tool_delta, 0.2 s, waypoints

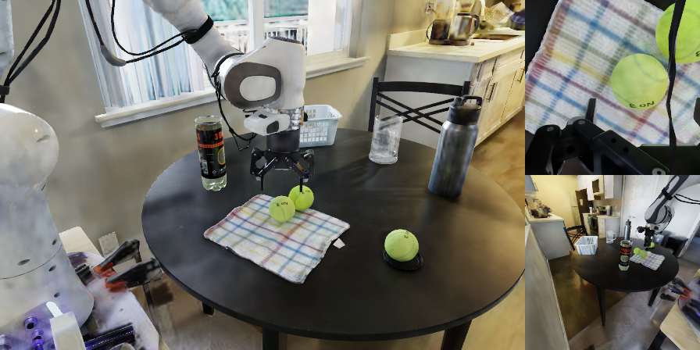R 35 409 706, -3 100 0, 100 3 -8, 89. Camera 505, -1 46 89, 100 3 0

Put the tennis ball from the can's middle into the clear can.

R505502498496499502499
